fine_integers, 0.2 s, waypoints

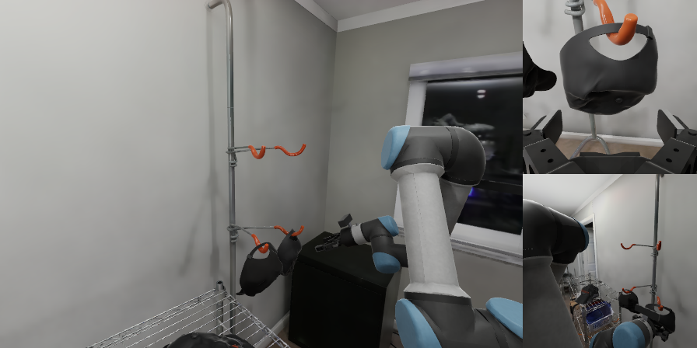R 584 -250 90, 85 18 -50, 20 -98 0, 85. Camera 59 636 576, 70 -69 -18, -70 -71 1
58447,-24995,8967,-26225,-2691,-15079,8463

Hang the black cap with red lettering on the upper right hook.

59468,-19512,10342,-26677,-2958,-13588,8500
